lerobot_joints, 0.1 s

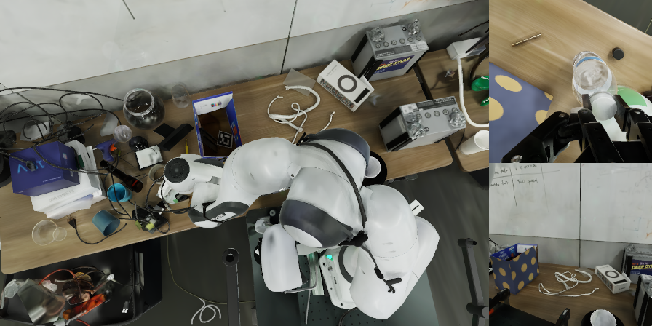R joints 46 35 14 -120 -21 154 42, 269 507 202, 1 1 -100, -57 82 0, 30. Camera 74 339 1309, 25 -1 -97, -7 -100 0
{"j1.pos": 45.9, "j2.pos": 35.2, "j3.pos": 14.3, "j4.pos": -120.4, "j5.pos": -21.5, "j6.pos": 153.9, "j7.pos": 42.0, "grip.pos": 33}

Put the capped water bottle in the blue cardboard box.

{"j1.pos": 39.9, "j2.pos": 22.2, "j3.pos": 20.0, "j4.pos": -125.0, "j5.pos": -14.7, "j6.pos": 145.1, "j7.pos": 35.7, "grip.pos": 0}
